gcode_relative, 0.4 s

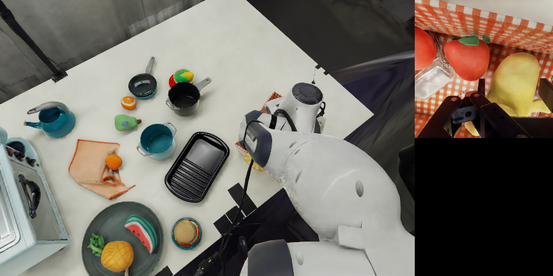R 341 -440 51, -3 -1 -100, -35 94 0, 65. Camera 297 -62 858, 27 -28 -92, -71 -71 1

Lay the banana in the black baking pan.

G91 G1 X0.0 Y0.3 Z0.4 A-0.2 B-0.1 C0.0 S64.9
